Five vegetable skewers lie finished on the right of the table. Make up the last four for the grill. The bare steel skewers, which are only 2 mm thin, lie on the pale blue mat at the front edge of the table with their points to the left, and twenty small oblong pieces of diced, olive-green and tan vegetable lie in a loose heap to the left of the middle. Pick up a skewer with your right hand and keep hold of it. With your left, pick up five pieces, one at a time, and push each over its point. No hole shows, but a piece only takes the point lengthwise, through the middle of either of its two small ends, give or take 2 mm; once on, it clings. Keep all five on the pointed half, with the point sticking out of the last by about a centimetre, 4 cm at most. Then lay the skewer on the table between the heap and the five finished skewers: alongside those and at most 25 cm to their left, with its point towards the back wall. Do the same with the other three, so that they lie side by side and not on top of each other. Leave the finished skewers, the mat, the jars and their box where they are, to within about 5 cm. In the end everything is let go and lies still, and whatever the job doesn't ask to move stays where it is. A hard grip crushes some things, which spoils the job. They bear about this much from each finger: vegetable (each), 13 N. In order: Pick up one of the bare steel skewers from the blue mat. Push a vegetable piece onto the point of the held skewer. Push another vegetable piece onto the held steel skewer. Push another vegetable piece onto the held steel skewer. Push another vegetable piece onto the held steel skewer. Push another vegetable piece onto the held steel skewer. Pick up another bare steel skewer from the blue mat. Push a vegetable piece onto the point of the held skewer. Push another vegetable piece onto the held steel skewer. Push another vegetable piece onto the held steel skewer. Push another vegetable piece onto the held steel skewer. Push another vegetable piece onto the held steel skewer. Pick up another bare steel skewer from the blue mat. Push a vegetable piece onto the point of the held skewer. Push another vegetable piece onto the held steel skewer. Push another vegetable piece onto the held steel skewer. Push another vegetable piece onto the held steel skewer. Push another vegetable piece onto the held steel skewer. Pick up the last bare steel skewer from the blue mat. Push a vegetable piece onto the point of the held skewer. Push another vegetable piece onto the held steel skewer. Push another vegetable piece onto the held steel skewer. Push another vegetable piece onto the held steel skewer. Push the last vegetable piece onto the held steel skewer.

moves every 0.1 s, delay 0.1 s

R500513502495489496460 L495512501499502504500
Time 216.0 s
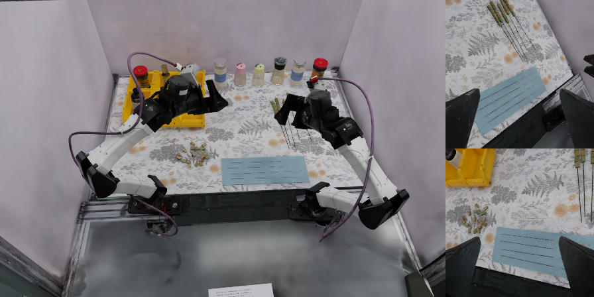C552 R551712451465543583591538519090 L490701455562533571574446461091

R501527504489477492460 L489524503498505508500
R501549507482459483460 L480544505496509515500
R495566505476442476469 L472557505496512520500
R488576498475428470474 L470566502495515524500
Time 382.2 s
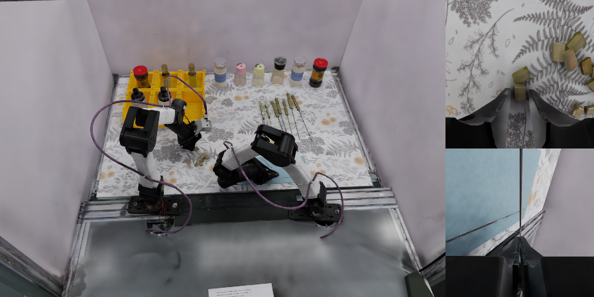C552 R549778436575543551535410525001 L464786472554584511520500402022

L500500500500499500495
L500500500500499500494
L500500500500500500494
L500499501500500500495
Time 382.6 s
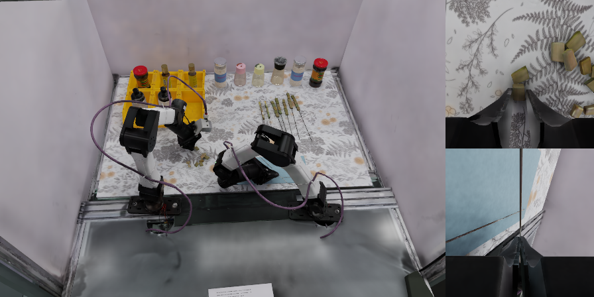C552 R549778436575543551535410525001 L464786472554584511520500402015

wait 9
L500499502
L500499502
L501499502
L501499502
L501499502
L500499502
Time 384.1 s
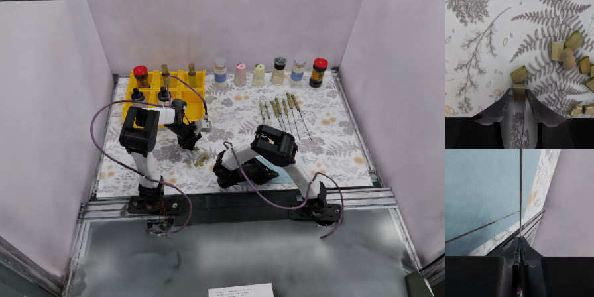C552 R549778436575543551535410525001 L464786472553584510520499402014

L501499502
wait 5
L502488501
L503476502
L523474506499501504500
L542478508498502509500
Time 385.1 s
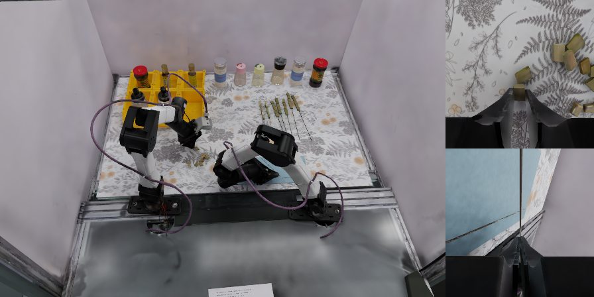C552 R549778436575543551535410525001 L465783474554584511519500402014

L558487510497502513500
L560500510495500517500
L554506512494497519500
L552505514496496520500
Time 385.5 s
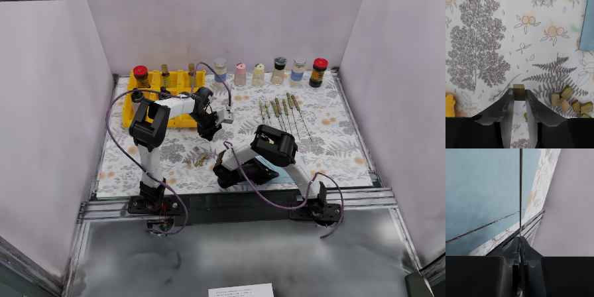C552 R549778436575543551535410525001 L487777478548588505509501400014

L548502514497496519500
L544501512498496519500
L529501507497495517500
L517502504497495515500
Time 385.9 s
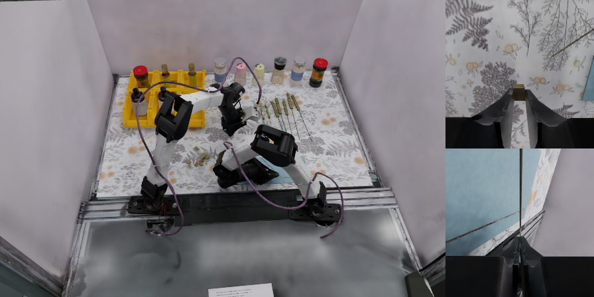C552 R549778436575543551535410525001 L506777484537593503507501400014

L500502498497495512500
L491501497498496509500
L487501497499496507500
L489500498500497505500
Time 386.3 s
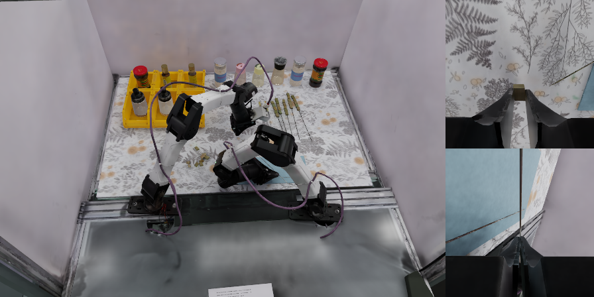C552 R549778436575543551535410525001 L513778485528596501508499400014

L492500500501497504500
L493500501501497503500
L494500501501498503500
L496500500
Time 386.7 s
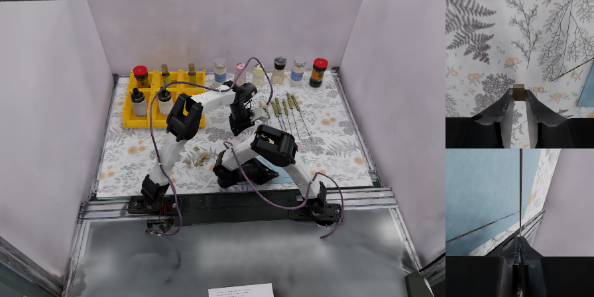C552 R549778436575543551535410525001 L511778485526597502510499400014

L497500500
hold
hold
hold
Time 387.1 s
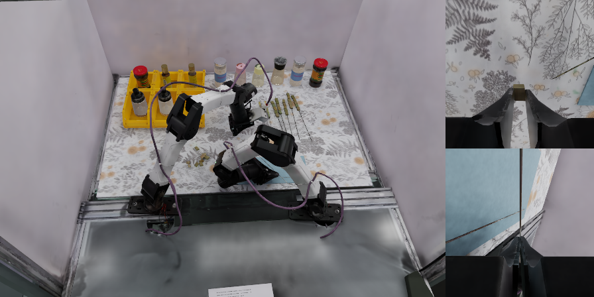C552 R549778436575543551535410525001 L510778485524597502511500401014

hold
L500499498500511500500
L500498497500522500500
L499498495500540500500
L500497494499554500500
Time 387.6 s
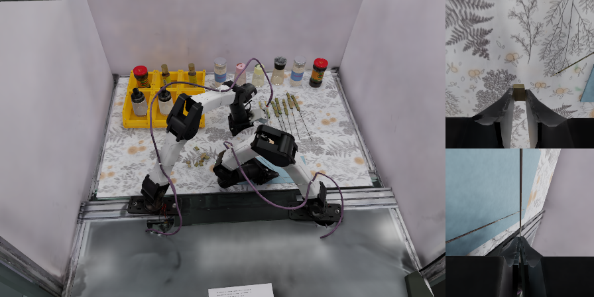C552 R549778436575543551535410525001 L509778485523597501502500400014

L501496493499562499500
L501498493498566500500
L502503488497559500500
L505504485497552500500
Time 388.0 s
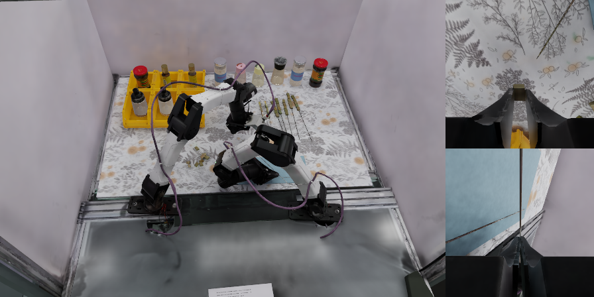C552 R549778436575543551535410525001 L509775484520598493459501409014

L509505481496538500500
L513503480496527499500
L513503484497517499500
L509504489497510499500
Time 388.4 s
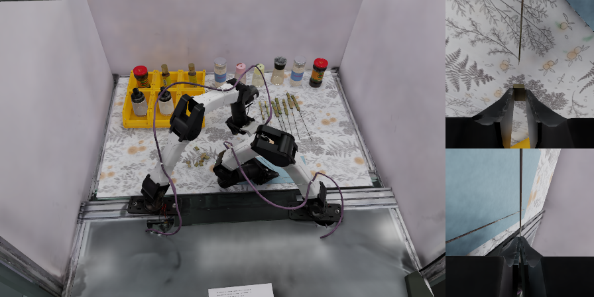C552 R549778436575543551535410525001 L511775481514598485426501433014

L505504494497506499500
L503504495496504499500
L502504496496503499500
L502504496496503499500
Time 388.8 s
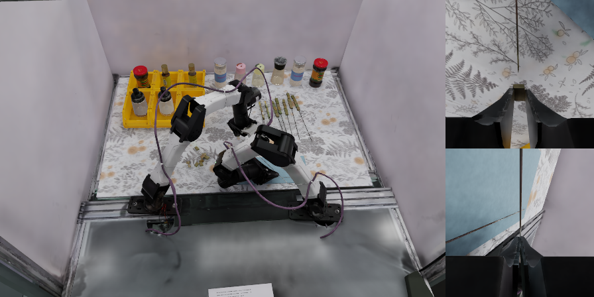C552 R549778436575543551535410525001 L512776480514598485423501436014

L502504496497502499500
L501502497
hold
hold
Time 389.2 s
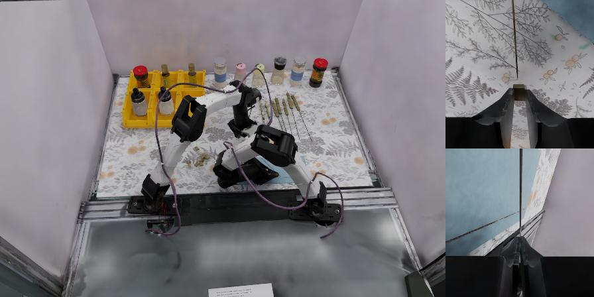C552 R549778436575543551535410525001 L513777479514597482421500438014

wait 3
L502500499500501500500
L504500496
L506500493500502500500
L509500490500504500500
L512500486500505500500
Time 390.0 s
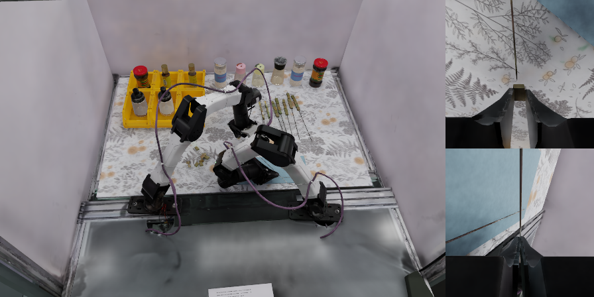C552 R549778436575543551535410525001 L513776478514597481421500439014

L515500482500506500500
L516500481500506500500
L515500482500506500500
L510500488500504500500
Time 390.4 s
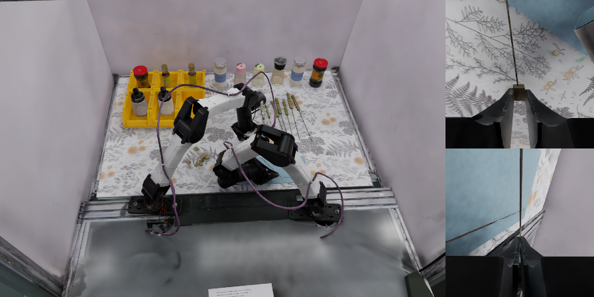C552 R549778436575543551535410525001 L517777474513597480418500443014

L507500492
L505500495
L503500497
L503500497
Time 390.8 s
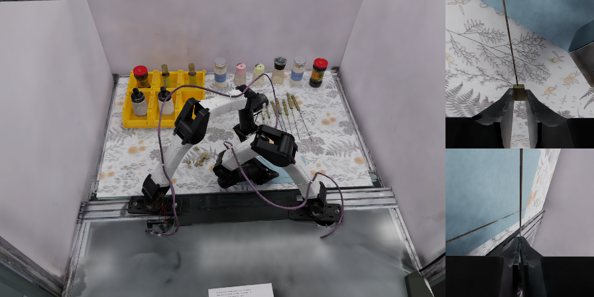C552 R549778436575543551535410525001 L518777472513597480417499445014

L503500497
L503500497
L502500498
hold
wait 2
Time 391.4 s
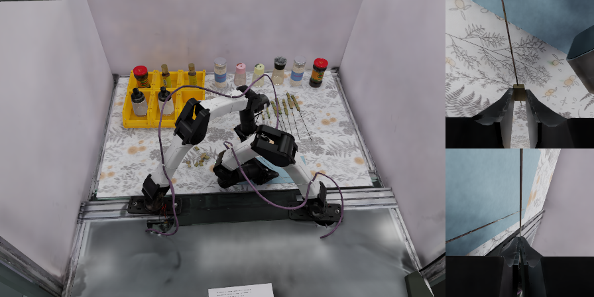C552 R549778436575543551535410525001 L519777471512597480416499446014

hold
L503500497500501500500
L506500493500502500500
L510500488500504500500
L512500485500505500500
L512500484500504500500
L512500485
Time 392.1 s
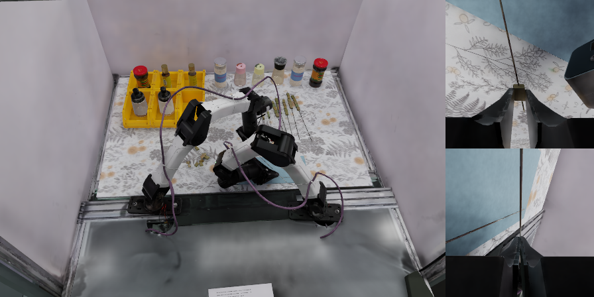C552 R549778436575543551535410525001 L522777468512597479414499449014

L509500488
L508500490
L505499494500499500515
L503499497500498500515
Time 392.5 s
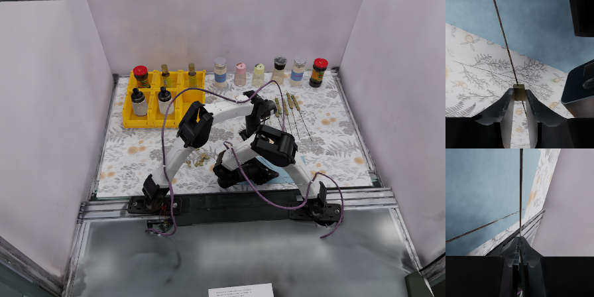C552 R549778436575543551535410525001 L525777464511597479412499452015

L502499499500498500512
hold
hold
L498501500
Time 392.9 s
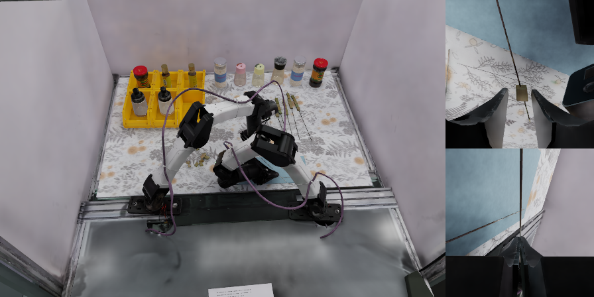C552 R549778436575543551535410525001 L526776464512597479412500452028

hold
L497501502
L495501505500498501500
L491501510500496500500
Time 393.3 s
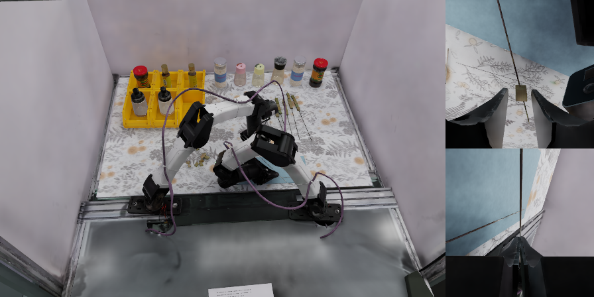C552 R549778436575543551535410525001 L526776464512597479413500451028

L488501514500495500500
L478492527500492500500
L469483539500490500500
L451482538500488500500
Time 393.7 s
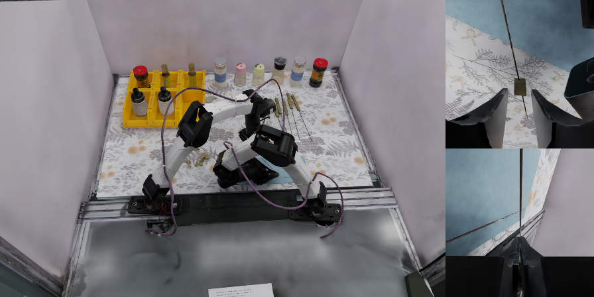C552 R549778436575543551535410525001 L524776466512597479414500448028

L439483532501488500500
L426495512500490500500
L424497500502492498500
L426498497505493495500
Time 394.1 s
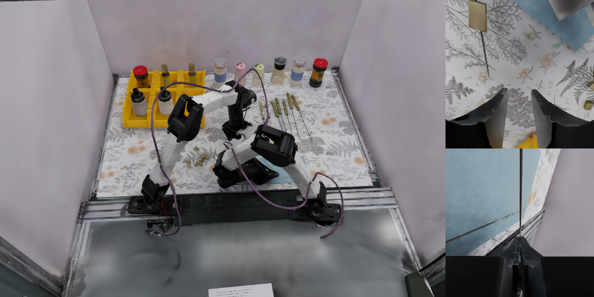C552 R549778436575543551535410525001 L503776474511597476425492434028

L430502499506494493500
L434507501506494493500
L437511501506495494500
L456514503506498495500
